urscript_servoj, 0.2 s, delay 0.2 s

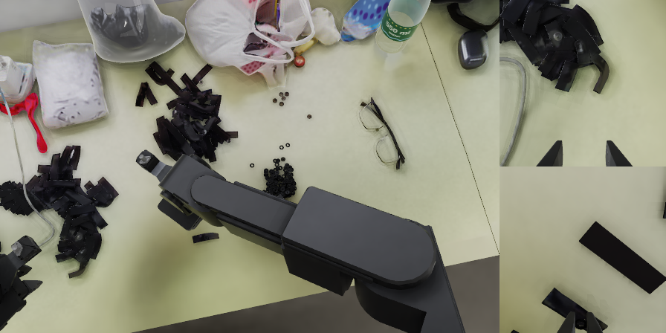R joints -69 7 97 -56 -80 -10 70, 526 -16 26, 1 0 -100, 67 -74 1, 7. L joints 56 -55 -73 89 65 -27 -55, 448 257 96, 19 -32 -93, -87 -49 -1, 26. Camera 328 -66 926, 26 -6 -96, -21 -98 0
servoj([-1.2021, 0.1187, 1.7009, -0.9820, -1.4020, -0.1745, 1.2134]) # right
rq_move(237) # right
servoj([0.9832, -0.9677, -1.2755, 1.5453, 1.1364, -0.4724, -0.9590]) # left
rq_move(189) # left

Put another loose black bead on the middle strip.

servoj([-1.1924, 0.1160, 1.7019, -0.9782, -1.4034, -0.1726, 1.2155]) # right
rq_move(247) # right
